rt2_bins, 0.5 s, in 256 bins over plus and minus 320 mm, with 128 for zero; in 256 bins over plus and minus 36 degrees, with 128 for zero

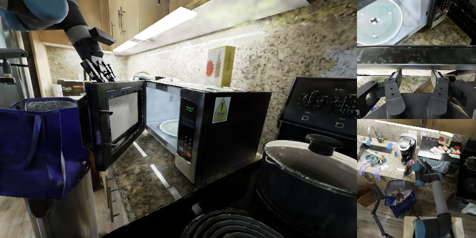R 532 87 268, 30 -39 -87, -79 -61 0, 50. Camera 315 -450 319, 71 64 -28, 68 -73 7

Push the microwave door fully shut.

0 133 119 128 127 127 150 105
